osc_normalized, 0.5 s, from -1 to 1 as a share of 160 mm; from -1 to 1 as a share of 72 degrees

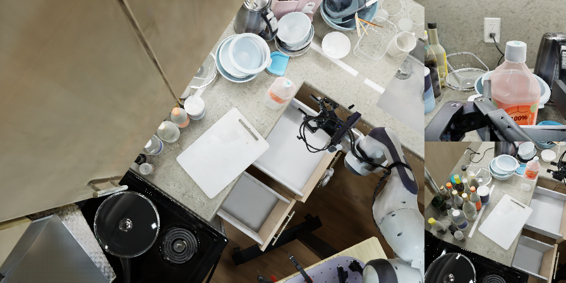R 762 -241 284, 92 37 -10, 38 -93 2, 64. Camera 702 173 1436, 7 -3 -100, -44 -90 0

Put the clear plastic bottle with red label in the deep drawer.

[0.003, -0.002, 0.003, 0.001, 0.000, -0.003, -0.44]
